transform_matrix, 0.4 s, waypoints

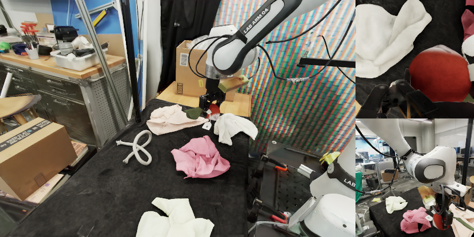R 482 -103 131, -2 0 -100, 35 94 -1, 68. Camera 292 545 540, 40 -72 -56, -86 -51 4
matrix: -0.937 0.349 -0.022 0.482 0.350 0.937 0.002 -0.103 0.021 -0.006 -1.000 0.131; gripper: 0.068

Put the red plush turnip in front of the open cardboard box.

matrix: -0.760 0.649 -0.005 0.438 0.649 0.760 -0.001 -0.264 0.003 -0.004 -1.000 0.133; gripper: 0.027
